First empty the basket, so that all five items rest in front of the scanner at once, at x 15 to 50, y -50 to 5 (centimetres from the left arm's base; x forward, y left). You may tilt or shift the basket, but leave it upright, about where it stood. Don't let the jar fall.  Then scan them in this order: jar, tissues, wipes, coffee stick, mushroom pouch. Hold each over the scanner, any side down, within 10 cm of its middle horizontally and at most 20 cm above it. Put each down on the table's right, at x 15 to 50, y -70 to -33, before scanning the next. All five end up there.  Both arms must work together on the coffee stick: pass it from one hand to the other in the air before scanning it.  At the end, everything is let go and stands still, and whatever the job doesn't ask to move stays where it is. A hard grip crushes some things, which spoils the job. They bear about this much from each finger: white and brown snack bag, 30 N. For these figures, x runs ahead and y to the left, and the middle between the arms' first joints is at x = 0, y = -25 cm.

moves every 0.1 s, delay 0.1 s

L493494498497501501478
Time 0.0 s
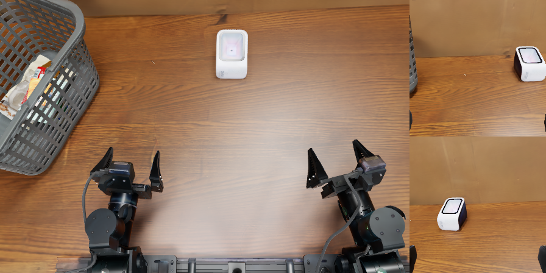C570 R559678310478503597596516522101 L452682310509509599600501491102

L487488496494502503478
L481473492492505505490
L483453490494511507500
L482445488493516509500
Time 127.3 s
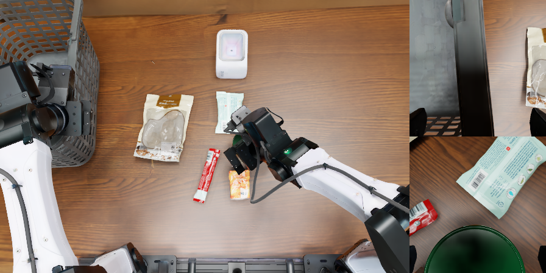C570 R513713325468584544580499560101 L420668327489586550599514498079

R505518496 L500502498
R505515495
R506512494
R506510494
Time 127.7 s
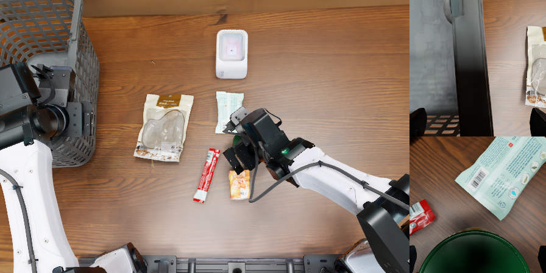C570 R513715325468584544580499560101 L420669326489586549599514498079

R506510494
R505509494
R505509495
R504507496
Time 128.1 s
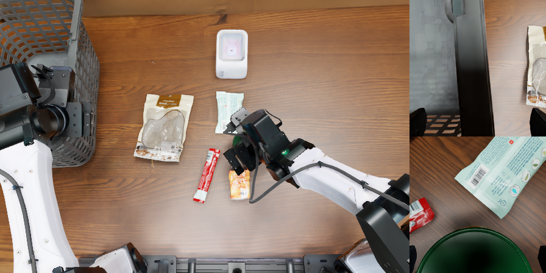C570 R513716324468584543580499560101 L420669326489586549599514498079

R503504498
R502502499
hold
hold
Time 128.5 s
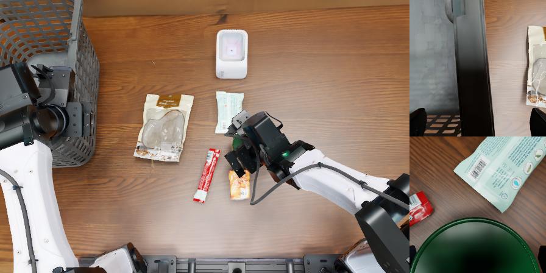C570 R514717323469585543580499560101 L420669326489586549599514498079

hold
R500500500500500500460 L500500500500500500460
R500500500500500500460 L500500500500500500460
R500500500500500500460 L500500500499500500460
R500500500500500500460 L500500500499500500460
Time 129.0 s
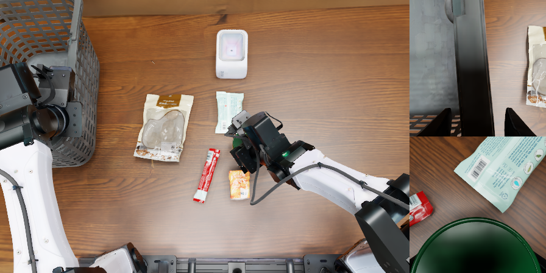C570 R514717323469585543580499560068 L420669326489586549599514499034

R500500500500500500460 L501500500500500500472
R500500500500500500460 L500500500500500499475
L500500500500500499475
L500500500500500499475
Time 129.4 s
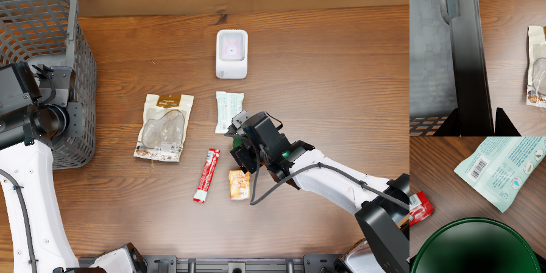C570 R514717323469585543580499560068 L420669326488586549599514498026

R500490500 L493500496500504499490
R500480501 L487500492500507499490
R500466506501501501490 L482499488500511499490
R499453514503501502490 L478499488500513500490
R494452520507501504490 L483499492501511500490
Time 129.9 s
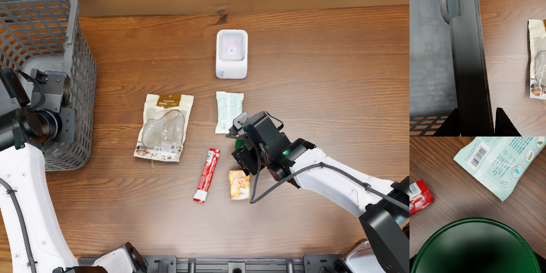C570 R516716321472588538580499560068 L417669323492587549599513493026

R493448532510502507490 L484499495501511500490
R499451538509504506490 L483499496501511500490
R502452542508504505490 L481499497501512500490
R501453545509503505490 L480499498502513500490
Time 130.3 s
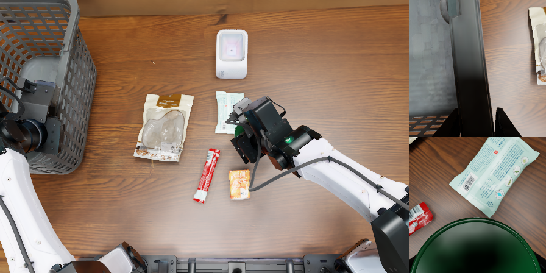C570 R515706328471586543582499557068 L412669318496587549598513485026

R501459545508503504490 L480498499502513500490
R502465544507503503490 L480498499502513500490
R503465544506503503490 L479498500502514500490
R503463545507503504490 L480498500503514500490
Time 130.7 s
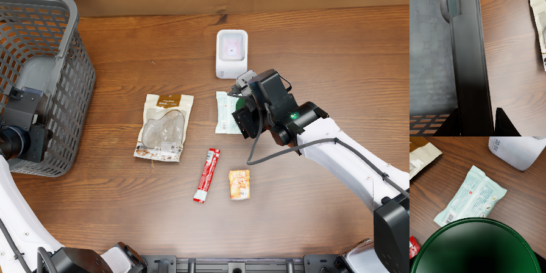C570 R516697341471582549585499553068 L406669315501588548597512477026

R503462545507503504490 L480498500503514500490
R502470532506501503490 L487498504504512500490
R501472532506501503490 L486498504504512500490
R500472537506502503490 L485498503504513500490
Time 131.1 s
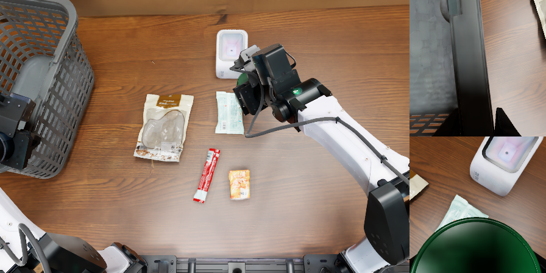C570 R517690352471580553587499549068 L400669312505588547595511469025

R500468546507503503490 L481498502504515500490
R498470548507504503490 L481498503504514500490
R495474548507504503490 L482497504505514500490
R494478546506504503490 L483497504505514501490
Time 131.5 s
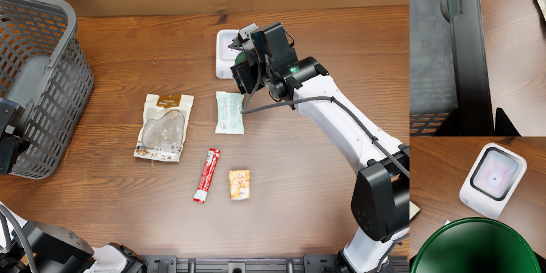C570 R515686365471577557589499546068 L394669310509588546592511462025

R498482532505503502490 L488497506505511501490
R499484529505503502490 L494497508506509501490
R498483528505504502490 L497497508505507500490
R497483530505504503490 L498498508505507500490
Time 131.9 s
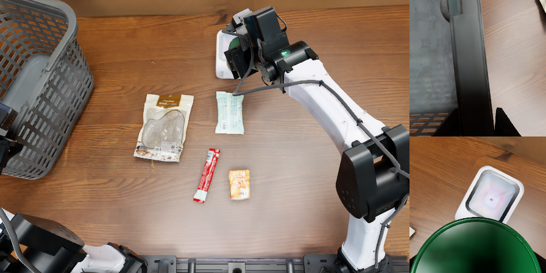C570 R512685374471575559589499545068 L391669309512588546590510457025

R499485526504504502490 L498497508505506500490
R501485520504503501490 L498498508505506500490
R502484518504503501490 L499498508505506500490
R502483517504503501490 L500498508505505500490
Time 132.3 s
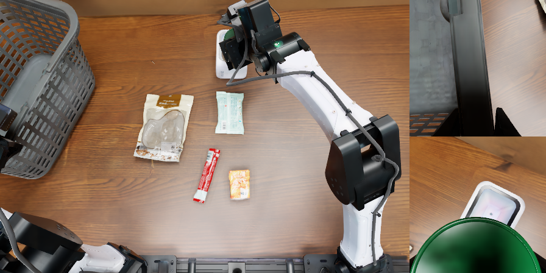C570 R509686380470574560590500544068 L391669309513588546589510455025

R502484517505503501490 L500498508505504500490
R503485517504503501490 L500498507504502499490
R502485517504503501490 L500498506504501499490
R502484517505503501490 L500498506503501499490
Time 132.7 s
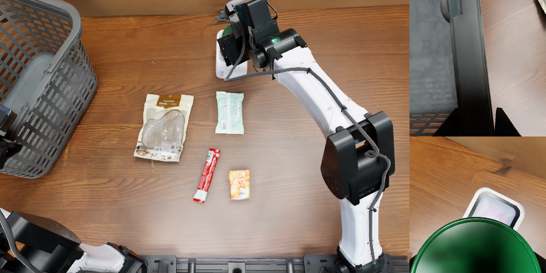C570 R508686383471574561590500543068 L391669309513588546588511453025

R503484514504503501490 L500498506503501499490
R504484511504503501490 L500498506503500499490
R504483509504503501490 L500498505503500499490
R505483508504502501490 L500498505503500499490
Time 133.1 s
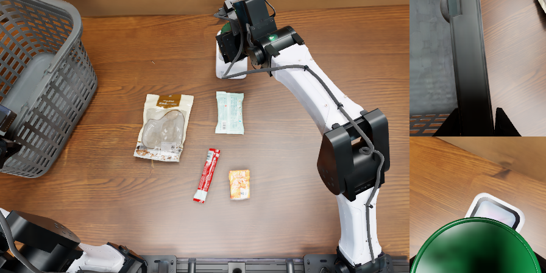C570 R508687385471573561591500543068 L391669309514588546587512452025

R505483508504502501490 L501498505503500499490
R504483508504502501490 L501498505503500498490
R504485507503502501490 L501498504503499498490
R505490505 L501498504503499499490
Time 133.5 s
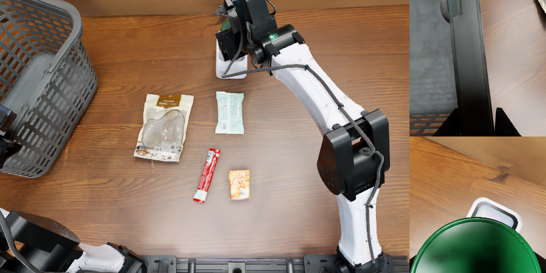C570 R507684386471572563591500542068 L391669309514588546587512452025

R504496503 L501498504503499498490
R503500501 L502499503
L503499502
L503499502
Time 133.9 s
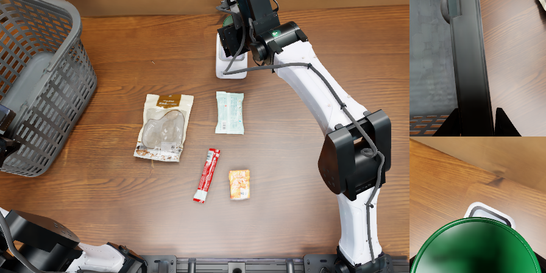C570 R509682387472571564591500541068 L390669310513587547587513452026

L503499501
L503499501
R509501497500502500504 L503499501501499498535
R518503495499504500500 L503499501500500498535
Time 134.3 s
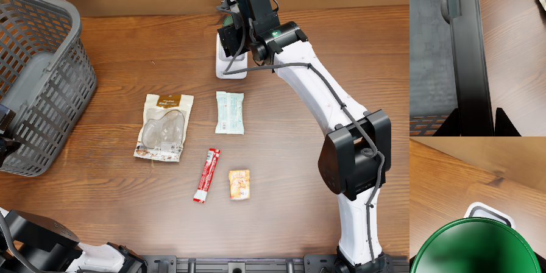C570 R509682387472571564591500540068 L390668311514586549587513452029

R532506491498507499500 L501493495500499502526
R542502488498509500500 L495491485495497508500
R532488490501507501500 L493493483493497509500
R532481490503507501500 L492484481495497512500
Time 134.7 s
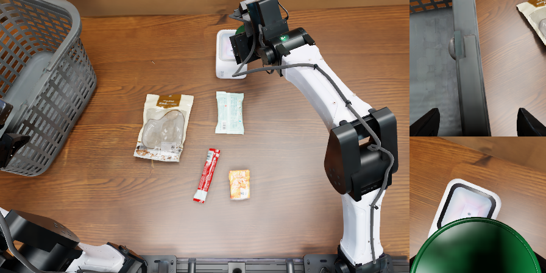C570 R518690385478576561594500534068 L393665315520579558587513452059

R533483488503508501500 L490474479497496516500
R537489486501509501500 L489467478499496518500
R543493486500510501500 L501469476498494516500
R544494486500510501500 L513476476496493512500
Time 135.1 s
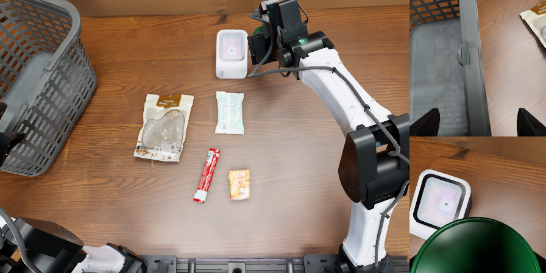C570 R530690383483577562597501525068 L393658315517576563586520453059

R543493485500510500500 L521481475495491509500
R542493486500510500500 L529494475492489504500
R541493486500509500500 L533504477490488500500
R542495485500509500500 L535509479489487498500
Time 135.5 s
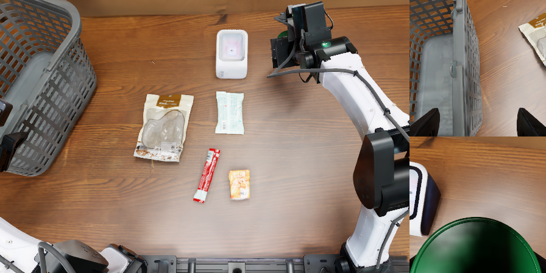C570 R544692380491579561599501514068 L403649311512572569587526458059

R542496484500510500500 L533512480489486498500
R542497484500510500500 L532514480488485498500
R541496484500509500500 L530516480488484498500
R542496485500509500500 L527521481488483499500
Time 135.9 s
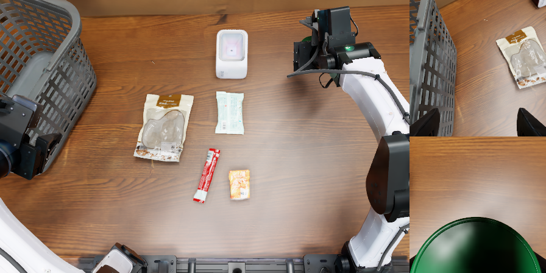C570 R559694376498581559600501503068 L419649310517570569590517460059

R542496485500509500500 L524526482488482499500
R540498484500509500500 L522528483487481499500
R539499483499509500500 L518532485487480500500
R539499483499509500500 L514535487488479501500
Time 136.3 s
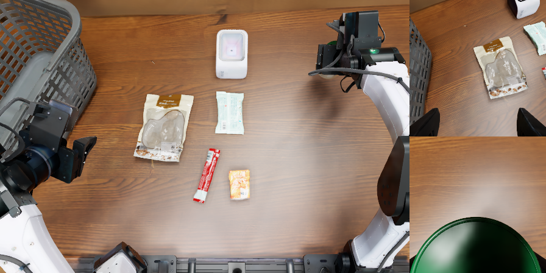C570 R574695373504582557600501491068 L435653308522569569592508462059

R539499483499509500500 L510538488488478501500
R539502482499509500500 L504537489489478503500
R538505481498508500500 L498535492490478504500
R537507481498507499500 L494533493491478505500
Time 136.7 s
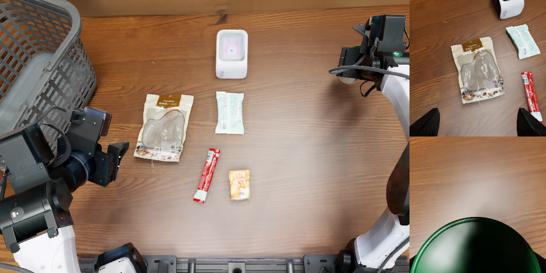C570 R588698370511584554598501480068 L448661308526570567594498465059

R534513483499506499500 L490529494492479507500
R530520484499504499500 L487526495493479508500
R526523484499502499500 L484523497494480509500
R519527486 L478518497495481510500
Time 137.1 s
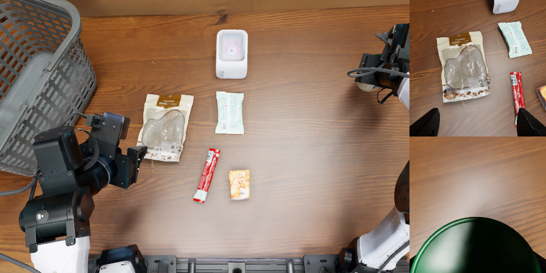C570 R601702366516584552595500470068 L455668307527571564595491469059

R511530487497499500500 L473512497496483512500
R505531489497498501500 L471508498498484513500
R502531489496497501500 L472507498498486513500
R500525490496497501500 L473507498498487513500
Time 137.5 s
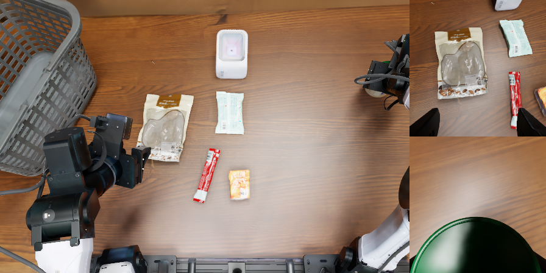C570 R607707364519583552594499467068 L456669307526573564596489474059

R497522491497497501500 L473507498498487514500
R496520493498497501500 L474507498498488513500
R495521492497497502500 L476507498498489512500
R495522491497497502500 L478506499498491511500
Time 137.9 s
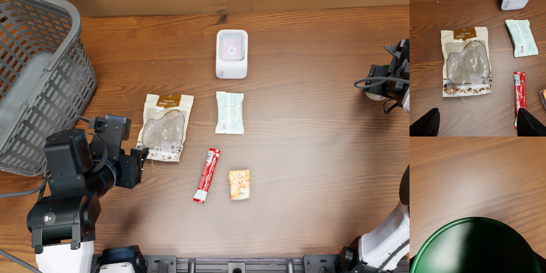C570 R608711364519583552594498467068 L454670307521573565597492477059

R495521492497497502500 L481505499498492509500
R495521492497497501500 L484503500499494508500
R495519492497497501500 L488502500499495506500
R494516491497497501500 L491502500499496505500
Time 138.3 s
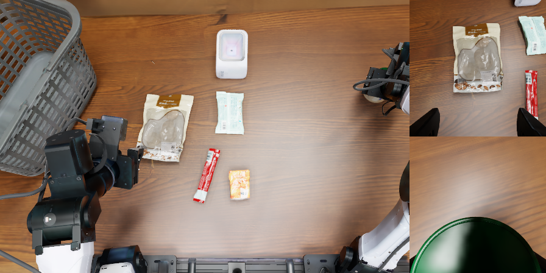C570 R608714364519584552595499468068 L451671306514575565598497482059

R495513492498497501500 L494501500500498503500
R495512492498497501500 L497500500
R495511492498497501500
R495511492497498502500
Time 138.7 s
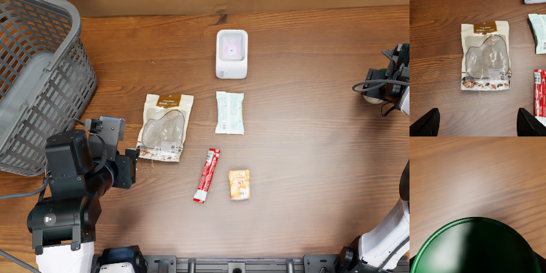C570 R608715363519584551595498468068 L449671306510576565599500485059

R496508494498498501500
R497505497
R498504497
hold
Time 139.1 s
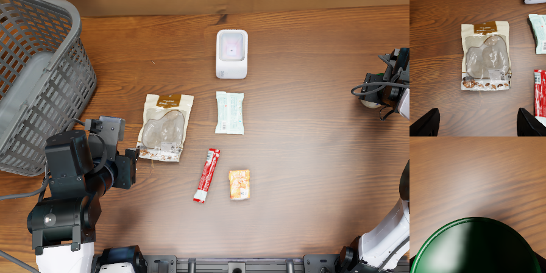C570 R607717361517585550595499470068 L449671306510576565599500485059

hold
hold
R500500500500500500520
R500500500500500500520
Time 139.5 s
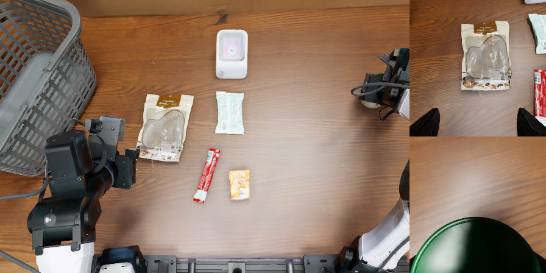C570 R607717362517585550595499470071 L449671306510576565599500485059

R500500500500500500513
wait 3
R499491497
R498481494
R496465489
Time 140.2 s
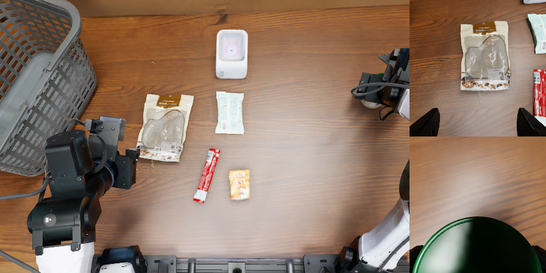C570 R607718361517585549595499470087 L450671306510576565599500484059

R495448489
R485439485504499499500
R475439481504497499500
R467455479504496499500
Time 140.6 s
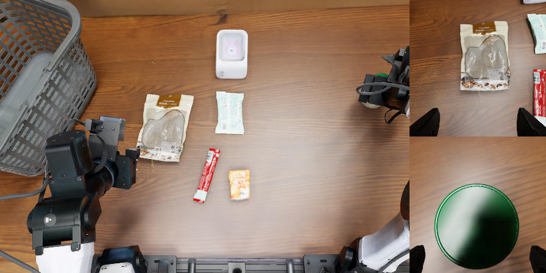C570 R605707354516587546595499470087 L450671306510576565599500484059

R460474479503495499500
R458492475499496500500
R471498481
R473496482499499500500
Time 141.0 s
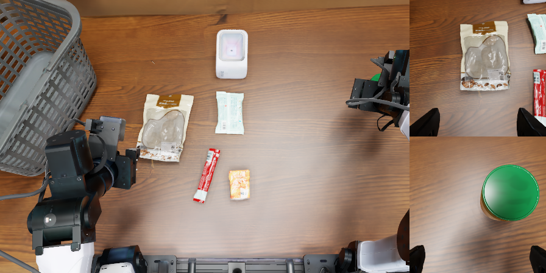C570 R593699348512586549597499477087 L450671306510576565599500484059

R471495479500499499500
R464495474499498499500
R475494482
R476495482500500499500
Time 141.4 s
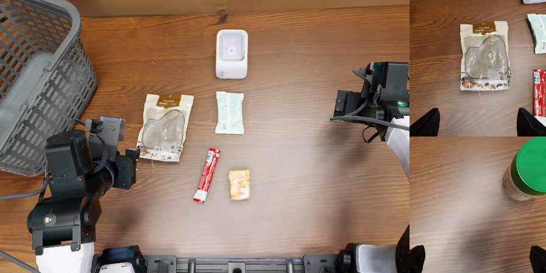C570 R582700341509587548598500482087 L450671306510576565599500484059

R473498479500499499500
R465498474499498499500
R476496482
R477496482500500499500
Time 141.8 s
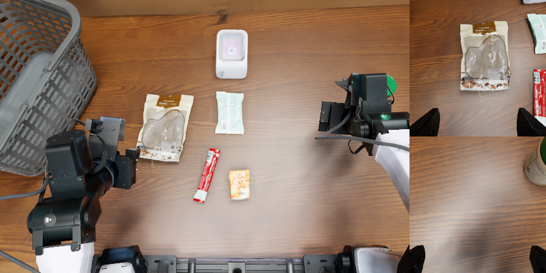C570 R573700335507588547599500486087 L450671306510576565599500484059

R475498478499500499500
R467499473499499499500
R478497482
R479497482501501499500
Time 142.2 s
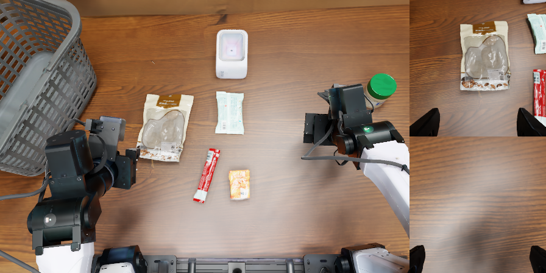C570 R563701329505589546600500491087 L450671306510576565599500484059

R476498479500500498500
R468499474499499499500
R479498482
R480498482501502499500
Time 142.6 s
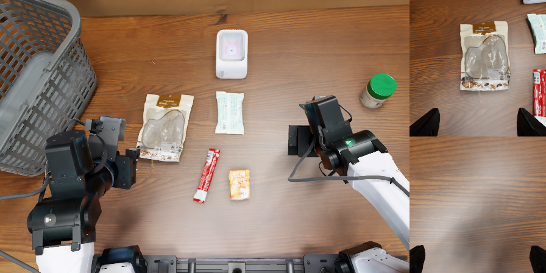C570 R553701322503590544600499496087 L450671306510576565599500484059

R477498479500501498500
R469499474500499499500
R480497483
R481497483501502499500
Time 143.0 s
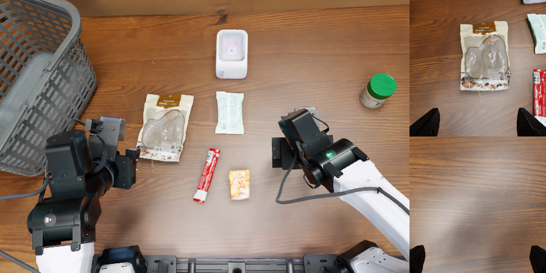C570 R543702316501591543600499500087 L450671306510576565599500484059

R478498480501501499500
R469498477501500499500
R480497485
R480498486501502499500
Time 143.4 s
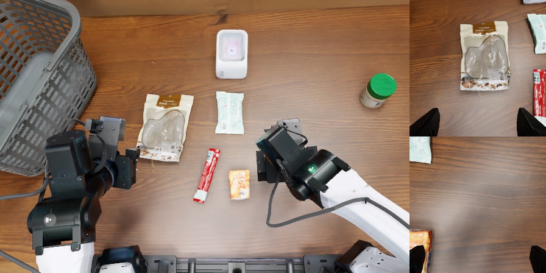C570 R534703309499591541600499504087 L450671306510576565599500484059

R474497485502501499500
R467496481501500499500
R476493490
R479492493503502501500
